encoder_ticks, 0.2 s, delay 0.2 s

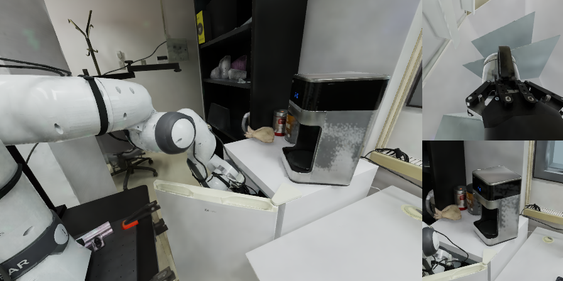R joints 30 98 -8 -52 -69 153 121, 674 239 -263, 55 -29 -78, 44 90 -2, 30. Camera 249 -297 416, 33 84 -42, 92 -40 -7
2387,3157,1954,1456,1264,3788,3427,30

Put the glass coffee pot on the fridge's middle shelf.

2375,3166,1959,1468,1270,3806,3411,0
